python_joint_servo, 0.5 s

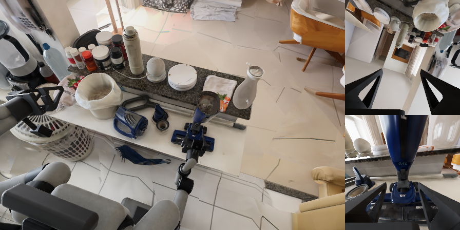R joints 33 14 2 -127 11 3 -9, 485 -187 98, 99 15 -1, 15 -98 -12, 72. L joints 35 69 126 -138 20 -48 -79, 275 259 511, 93 0 -37, -14 93 -34, 89. Camera 29 -226 999, 50 17 -85, 33 -94 0
right.servo_j([0.580, 0.237, 0.041, -2.212, 0.197, 0.054, -0.163])
right.gripper.move(0.072)
left.servo_j([0.606, 1.205, 2.204, -2.415, 0.340, -0.834, -1.378])
left.gripper.move(0.089)

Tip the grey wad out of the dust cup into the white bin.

right.servo_j([0.404, 0.174, 0.006, -1.998, 0.169, 0.011, -0.157])
left.gripper.move(0.090)
